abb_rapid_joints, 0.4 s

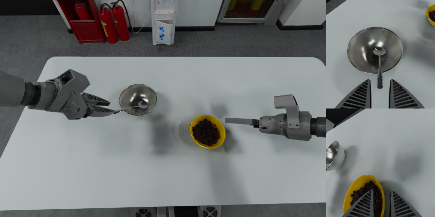R joints -61 -63 -23 -92 102 -62 2, 551 -199 78, 38 63 -67, 20 -77 -61, 29. L joints 32 72 50 -93 -32 42 -61, 590 288 132, 30 -47 -83, -85 -52 -1, 34. Camera 303 98 642, 48 -3 -88, -3 -100 2
T_ROB_R: MoveAbsJ [-60.8,-63.3,-23.4,-91.7,101.7,-62.2,2.2], vmax, fine, tool0;
T_ROB_R: g_MoveTo 28.6;
T_ROB_L: MoveAbsJ [32.4,71.6,49.9,-93.2,-32.2,41.6,-60.6], vmax, fine, tool0;
T_ROB_L: g_MoveTo 33.9;

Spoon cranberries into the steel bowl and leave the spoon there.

T_ROB_R: MoveAbsJ [-58.1,-65.7,-25.4,-91.2,103.5,-62.4,3.2], vmax, fine, tool0;
T_ROB_R: g_MoveTo 29.7;
T_ROB_L: MoveAbsJ [31.0,73.0,49.5,-94.0,-32.2,42.7,-62.4], vmax, fine, tool0;
T_ROB_L: g_MoveTo 35.3;
